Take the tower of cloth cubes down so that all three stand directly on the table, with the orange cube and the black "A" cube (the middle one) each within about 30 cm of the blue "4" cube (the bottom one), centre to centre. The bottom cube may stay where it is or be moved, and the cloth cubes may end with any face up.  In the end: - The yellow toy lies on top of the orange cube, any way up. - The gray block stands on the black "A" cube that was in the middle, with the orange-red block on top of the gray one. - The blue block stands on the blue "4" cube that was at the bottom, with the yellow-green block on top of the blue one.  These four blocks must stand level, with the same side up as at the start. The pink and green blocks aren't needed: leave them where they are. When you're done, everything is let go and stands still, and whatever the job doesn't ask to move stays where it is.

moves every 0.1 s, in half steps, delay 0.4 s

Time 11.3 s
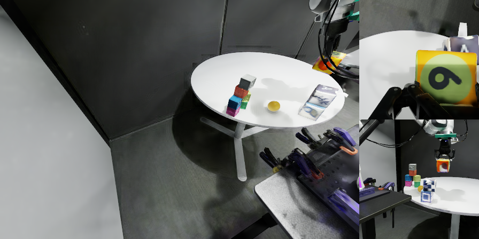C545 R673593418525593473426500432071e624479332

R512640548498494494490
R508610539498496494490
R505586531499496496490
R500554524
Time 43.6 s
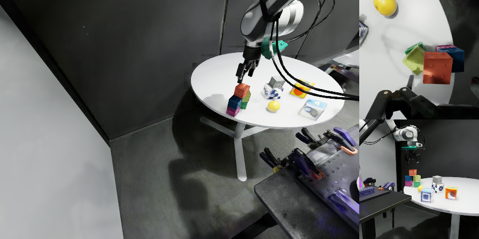C545 R572604407501600500425500434088e603472314

hold
R499516506501502502500
R498534511
R498556511
R497570510
R495572506
R495566506
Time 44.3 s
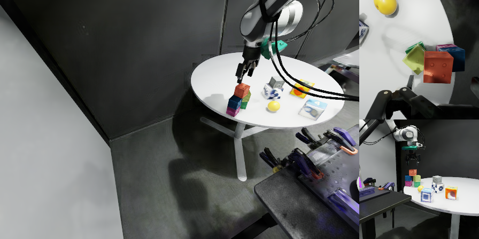C545 R572604408501600500425501434088e602472314

R496552501
R498538497
R498522497499498506500
R499508498499496506500
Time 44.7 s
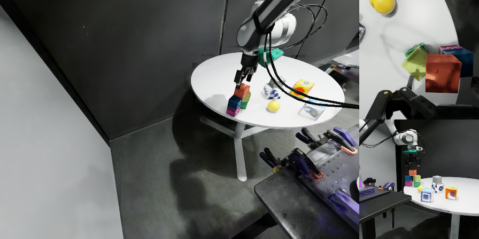C545 R573613408502600501423502436088e599476317

R497502500499496506500
R496498501499496506500
R496498501499498506500
R496500501499498506500
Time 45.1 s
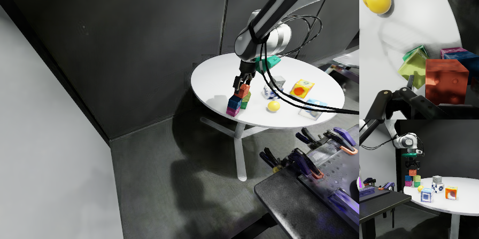C545 R573619408503600501423503436088e597479320

R497500500499498506500
hold
R499498498500498503460
R499496498498500501460
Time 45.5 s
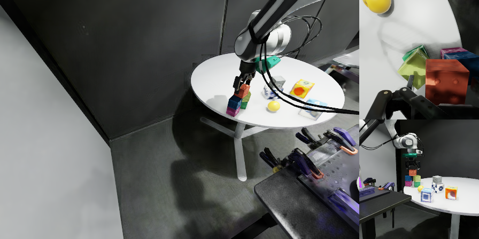C545 R573620408502600500423502436088e597479320

R498496497500500500460
R498496497500500500460
R499496496500500500460
R500496497500500500460
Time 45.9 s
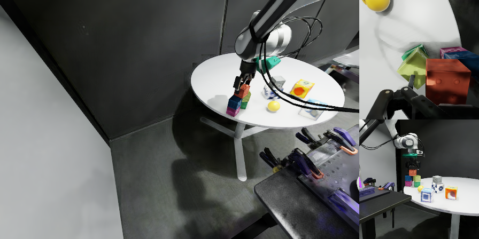C545 R573620408500600500424500435080e597479321

R502476496500500500460
R505456496499500498460
R537440510499508498460
R571430520499516498490
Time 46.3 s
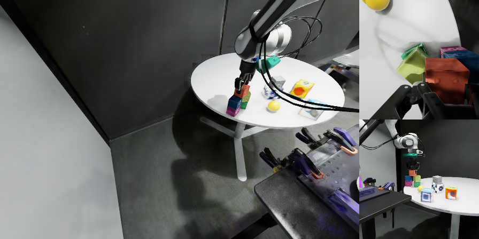C545 R572620408500600500424500435049e598479320

R612432536498530497490
R636442542495540496490
R650454545495548496490
R651464549495550496490
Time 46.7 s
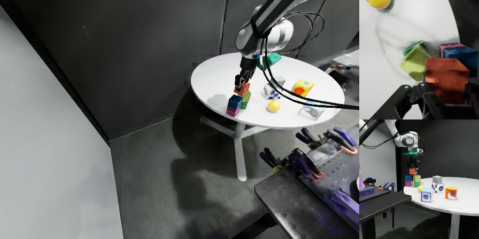C545 R573615410499600501423500436049e599478320

R646474553496552498490
R640480557496552498490
R635492561496552498490
R633504565496550498490
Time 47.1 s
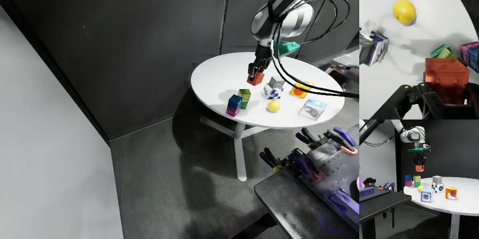C545 R593607418499600502413500451049e606474320

R618522561496544498490
R604534556495536496490
R577542546495524496490
R554544538495516496490
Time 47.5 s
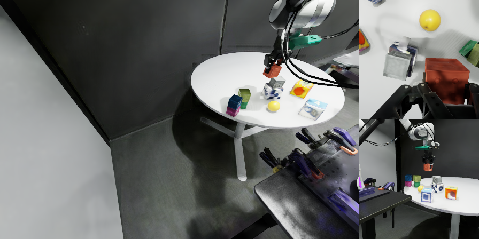C545 R615603426499600502404499473049e611475324

R527534527495508496490
R508522519496504498490
R498512511
R496506508
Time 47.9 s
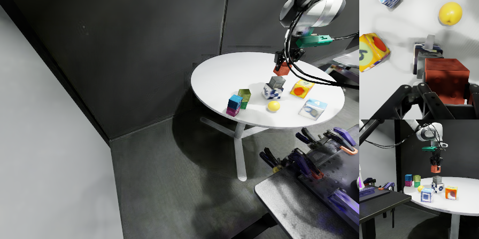C545 R631606432498600502401499489049e615479330

R497504507
R499504506
R501506504
R502506503
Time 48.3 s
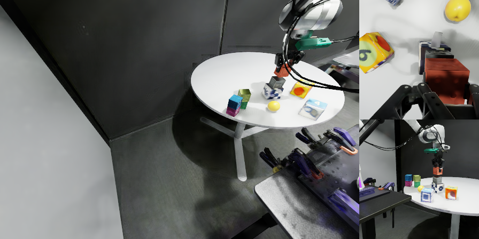C545 R634609435499600501400500491049e615482333

R502506503
R501502502
hold
hold
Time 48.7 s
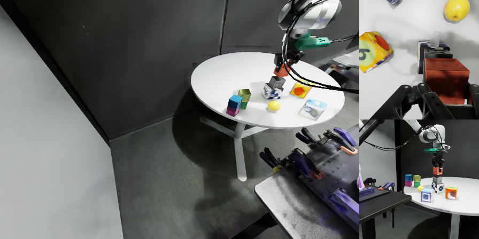C545 R633609435499600500400499491049e614483333

hold
hold
hold
hold
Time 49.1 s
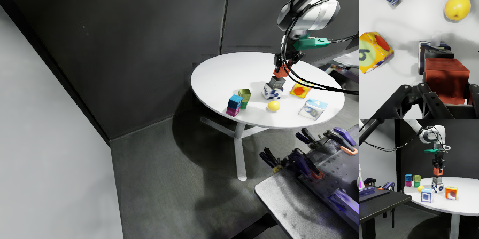C545 R633610436500600500400500492049e614484334

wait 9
R501508504
R501516512502500499490
R500524507
R500530503
R501528504
R499524506
R499520508
R497516510
R497516510
R498516511
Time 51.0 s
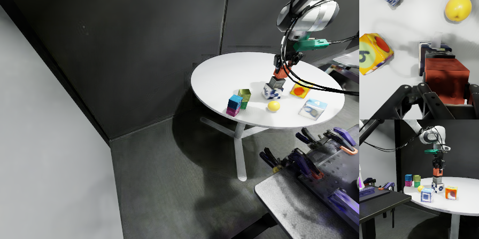C545 R634611435500600499400500492049e614484335

R500514510502500499539
R502510506502500499539
R502504506500500500539
R502500506500500500531
R501472504500500500522
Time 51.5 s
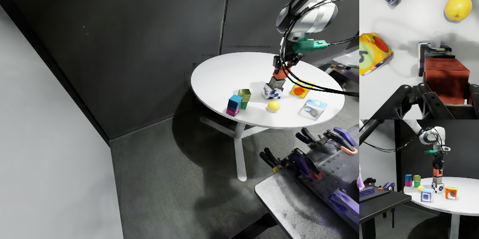C545 R633612435500600500400500492049e614485335

R501448504500500500513
R496406491
R493368473497504500500
R477382416496514501500
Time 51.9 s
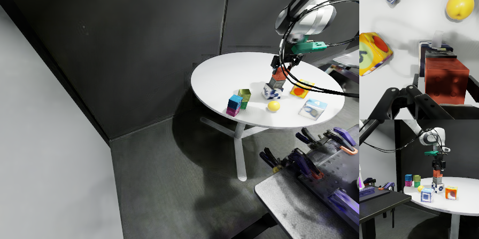C545 R633613436500600500400500492080e614485335

R458412365493524500500
R447488326493530500500
R444548309493532500500
R455602328494534499500
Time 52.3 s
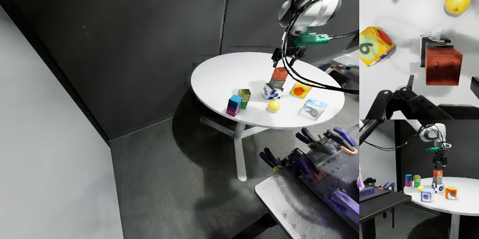C545 R633603438500600503400500493088e614482332

R468630348496534498500
R478634388497532500500
R486628419499528498500
R497604451499520498500
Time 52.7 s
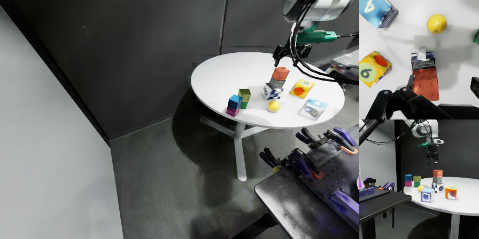C545 R626601421499600501400499508088e613472321

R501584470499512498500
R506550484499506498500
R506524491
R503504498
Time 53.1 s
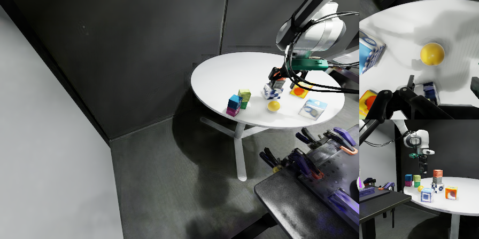C545 R621620405499600500403499523088e609474321

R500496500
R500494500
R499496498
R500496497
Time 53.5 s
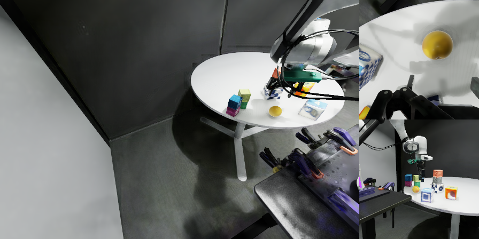C545 R622629402501600499404501527088e606478325

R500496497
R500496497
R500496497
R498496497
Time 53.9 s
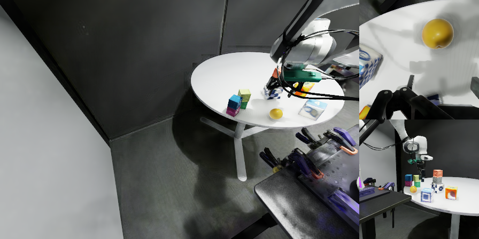C545 R622629403501600500404501527088e606479326

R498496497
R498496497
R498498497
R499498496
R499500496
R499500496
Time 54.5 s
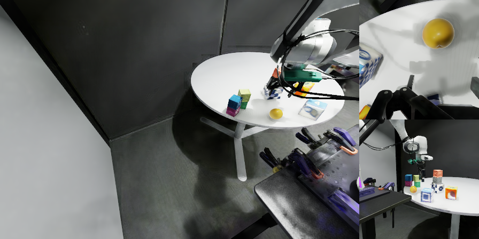C545 R622629403501600500404501526088e607478326

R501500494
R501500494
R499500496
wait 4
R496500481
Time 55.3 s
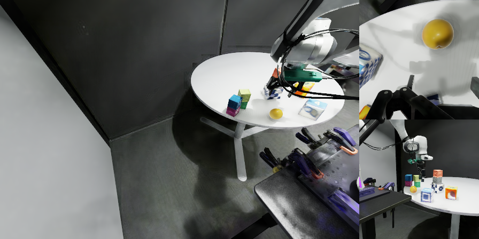C545 R622629402500600500404500526088e607478325

R491502460
R482508434
R476512419
R478514425
R482514434506500498500
R491526467508500497500
R498540494509500496500
